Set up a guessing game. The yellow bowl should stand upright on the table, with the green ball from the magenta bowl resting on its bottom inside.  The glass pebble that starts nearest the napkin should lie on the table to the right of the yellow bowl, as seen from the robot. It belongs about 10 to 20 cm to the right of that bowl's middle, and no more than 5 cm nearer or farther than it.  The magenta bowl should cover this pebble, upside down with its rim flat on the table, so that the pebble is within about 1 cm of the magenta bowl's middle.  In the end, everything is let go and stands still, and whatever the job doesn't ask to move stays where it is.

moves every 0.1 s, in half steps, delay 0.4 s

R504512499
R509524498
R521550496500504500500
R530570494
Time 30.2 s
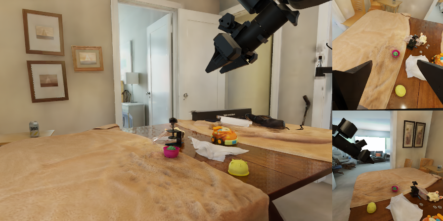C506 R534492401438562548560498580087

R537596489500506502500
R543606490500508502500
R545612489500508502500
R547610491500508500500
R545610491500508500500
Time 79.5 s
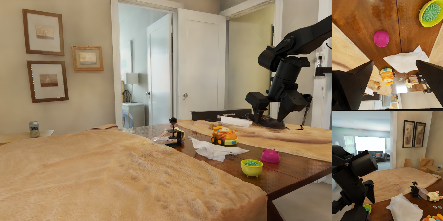C506 R583531425488591539404499473082

hold
hold
hold
hold
hold
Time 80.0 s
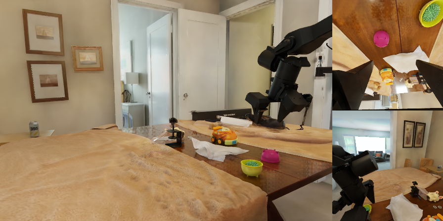C506 R583531425488591539404499473082

done
